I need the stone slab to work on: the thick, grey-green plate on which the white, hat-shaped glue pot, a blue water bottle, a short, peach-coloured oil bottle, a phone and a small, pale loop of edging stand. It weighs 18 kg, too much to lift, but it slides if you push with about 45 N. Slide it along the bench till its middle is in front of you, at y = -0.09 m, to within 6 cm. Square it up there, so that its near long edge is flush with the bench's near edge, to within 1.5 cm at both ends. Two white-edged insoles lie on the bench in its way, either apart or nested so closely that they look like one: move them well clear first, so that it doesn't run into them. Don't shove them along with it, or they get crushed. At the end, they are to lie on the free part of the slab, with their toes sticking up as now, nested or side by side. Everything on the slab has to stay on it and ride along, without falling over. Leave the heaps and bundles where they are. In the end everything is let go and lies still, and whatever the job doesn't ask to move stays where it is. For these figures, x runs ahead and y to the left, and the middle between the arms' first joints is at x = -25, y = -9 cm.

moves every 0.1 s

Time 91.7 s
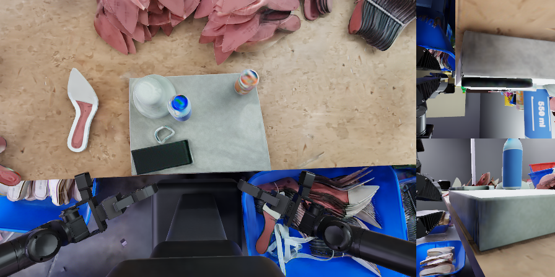C587 R534683218410513541512599495015e630600182 L470680216591519537519402505011e369597175

R509493492500500500507 L496476497500504509506
R510489494500500500512 L495475500500504509508
R515480495500501500510 L489470499499505515506
R521476497500501500517 L482469508500506517510
R520474499501500500512 L479475515499507517507
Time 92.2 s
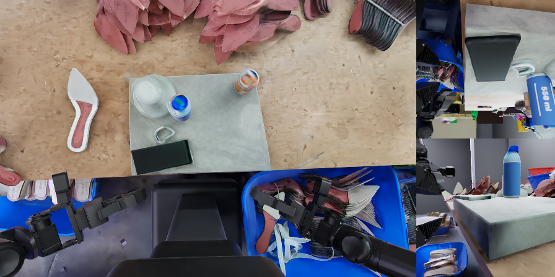C587 R542675214410513542511599494032e632589176 L463667216586542528543410505023e369569178

R519475501501500500518 L475483523500506517511
R517476501501500500513 L475486526501506516508
R512483502501500500508 L481491520501504511505e510473505
R512484502501500500512 L481491521501504511507e511476506
R513481501501500500510 L475493521499505514506
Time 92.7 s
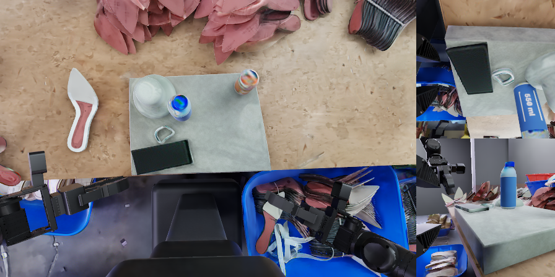C587 R550665213410513541511599494051e632577170 L452661225575563519564423502034e375551180

R511485502501500500507 L479493521501505512500
R507490502501500500506 L479493522501504512508
R506491502 L475494524499505514506
R504493501 L479495521500504511505
R501496502 L480500521501504511507
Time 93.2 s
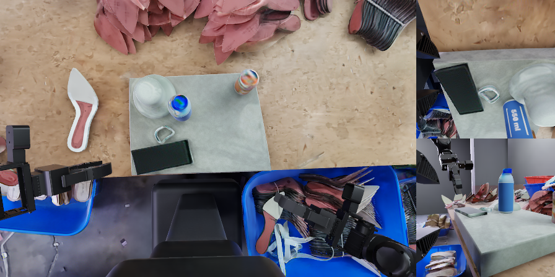C587 R554661213410513542512599494059e631572167 L441659235561578513579438497043e379543183

R499498502 L475505522499505514506
R499499502 L480503520500504511505
R499499502 L481505520500504511508
R499499502 L476508522499505514507
L480506521500504511505
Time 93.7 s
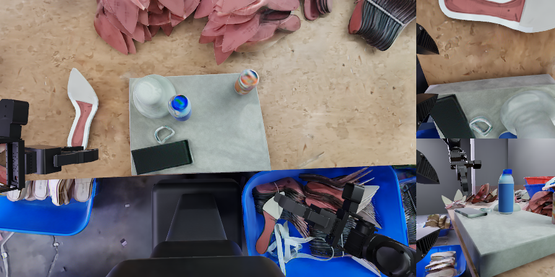C587 R554660213410513542512599495059e631571167 L430662245543590508590457491054e382542193

L481506520499504511507
L476508522498504514506
L481506520500503511500e509500521
L482509518500504511506e509503522
L480512519499505513505
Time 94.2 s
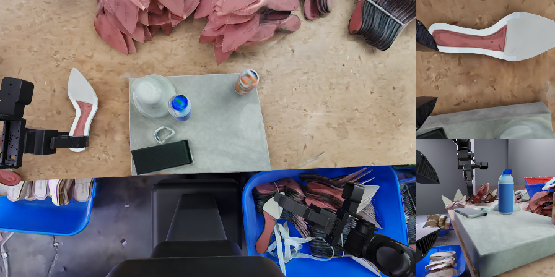C587 R554660213410513542512599495059e631571167 L419667254523597503596477485062e388541204

L484510517499504511500
L489512512499503509500
L490513510499503508500
L493512509500502507500
L494509508500502506500
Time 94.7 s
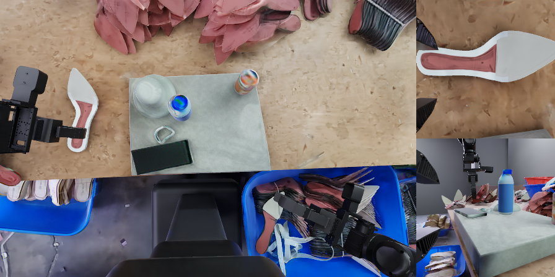C587 R554660213410513542512599495059e631572167 L413673259508600501598492480064e394542215

L496507506500502504500
L496505506500501503500
L497504505500500503500
L497504505500501503500
L498504505e500505504
